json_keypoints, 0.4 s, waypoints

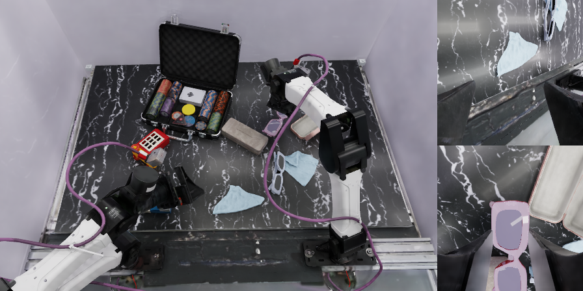R 460 -192 95, 44 -35 -83, -57 -82 4, 45. L 153 124 132, 58 -58 -57, -12 -75 65, 86. Camera -180 29 965, 50 1 -86, -2 -100 -2
{"right": {"points": [407.0, -150.0, 194.7, 478.1, -164.8, 93.8, 440.9, -218.3, 96.4]}, "left": {"points": [83.9, 194.0, 201.4, 146.8, 84.1, 166.8, 159.2, 164.3, 98.1]}}

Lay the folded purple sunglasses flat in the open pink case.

{"right": {"points": [459.2, -262.9, 201.0, 516.5, -304.3, 100.4, 473.8, -335.9, 103.2]}, "left": {"points": [83.9, 193.9, 201.4, 146.8, 83.9, 167.1, 159.3, 164.5, 98.0]}}
